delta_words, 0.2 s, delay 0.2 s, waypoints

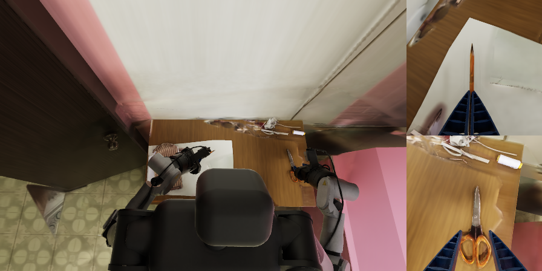R 437 1141 234, -12 87 48, 97 0 24, 41. L -28 1149 277, 47 80 37, 49 11 -86, 2. Camera 1220, -1 95 32, 100 1 0

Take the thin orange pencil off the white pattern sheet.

R left 1 up 1 away 1 tipaway 0 open 1 L down 8 away 49 tipaway 3 cw 5 tipleft 2 close 2
